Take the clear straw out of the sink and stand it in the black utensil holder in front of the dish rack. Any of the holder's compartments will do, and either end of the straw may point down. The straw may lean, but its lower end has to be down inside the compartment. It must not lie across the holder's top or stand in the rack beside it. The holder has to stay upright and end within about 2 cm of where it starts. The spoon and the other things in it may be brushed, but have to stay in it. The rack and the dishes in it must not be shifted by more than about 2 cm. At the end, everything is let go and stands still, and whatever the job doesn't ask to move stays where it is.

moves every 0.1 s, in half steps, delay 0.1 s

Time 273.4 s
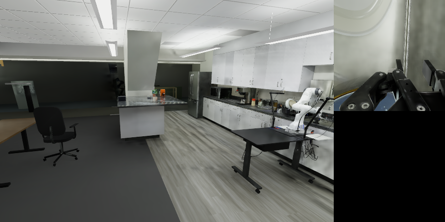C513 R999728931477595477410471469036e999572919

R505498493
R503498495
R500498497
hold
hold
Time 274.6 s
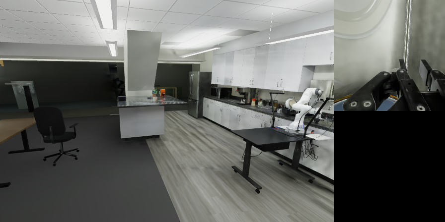C513 R999731930478595478410472467024e999573919

R494532505
R497530505
R497526505
R499522506
R501520507
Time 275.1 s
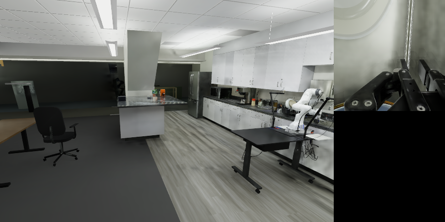C513 R999736929478595478410471467022e999575920

R502518506
R504516507
R504516507
R504514507
R504512507
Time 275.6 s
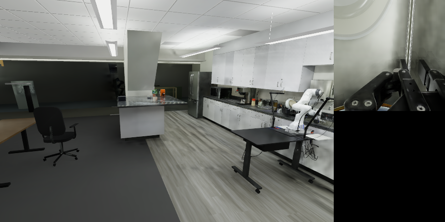C513 R999737929478595478410471467022e999576920

R504510507
R505510509
R506508508
R506508508
R504504505
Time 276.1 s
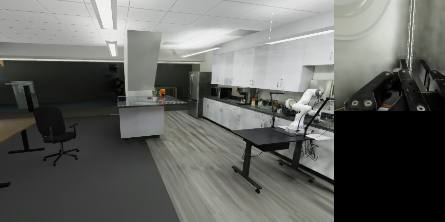C513 R999738930478595477409471468022e999577921

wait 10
R496500498
R496504498
R496506498
R496508498
R496508498
R496508498
R496508498
R496508498
R496508498
R496508498
R496508498
R496508498
R496508498
R496508498
R496508498
R496508498
R496508498
R496504498
R496502498
R496504498501500502490
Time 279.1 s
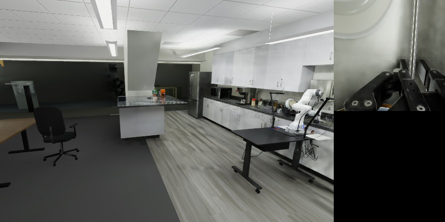C513 R999739930478595477409471469022e999578921

R496504498501500502490
R496504498501500502481
R497502500500500500489
R497502500500500500491
R497502500500500500492
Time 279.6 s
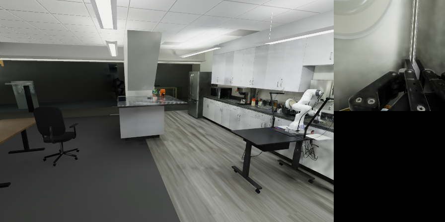C513 R999739930478595477410471469009e999578921

R497502500500500500492
R497502500500500500492
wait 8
R506470501
R511440501
R515408503
R522380511
R522392511
R516416510
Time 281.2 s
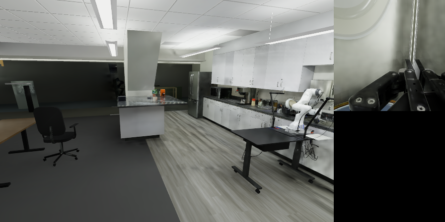C513 R999733930477594476410470470009e999575920

R509444505
R504464502
R500476500
R499484498
R499490498
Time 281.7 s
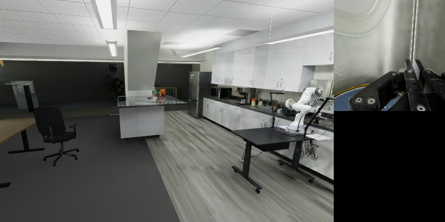C513 R999724931478595476409471469009e999570917

R498496501
hold
hold
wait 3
R503456513
R503410523
